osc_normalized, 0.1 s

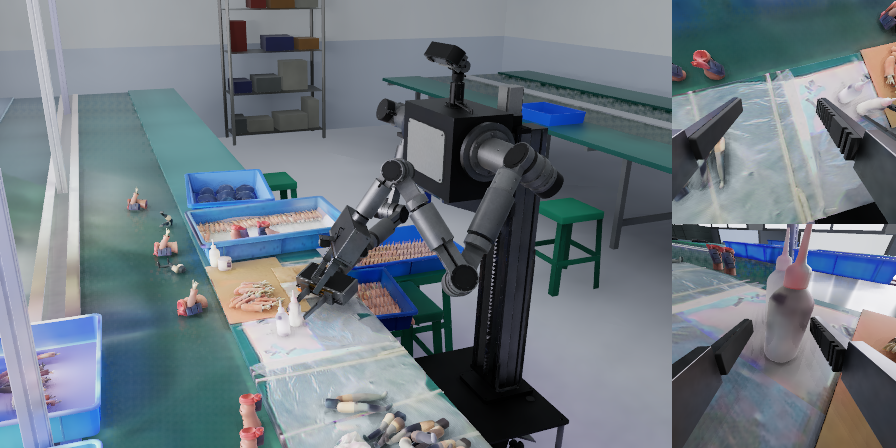R 495 82 35, 80 55 -25, 58 -81 10, 50. L 517 313 229, 52 -15 -84, -25 -97 1, 62. Camera 943 1614 869, -32 -88 -34, -94 34 0

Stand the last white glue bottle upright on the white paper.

[-0.002, 0.000, -0.003, 0.000, 0.000, 0.000, -0.09, 0.000, 0.000, 0.000, 0.000, 0.000, 0.000, -0.33]
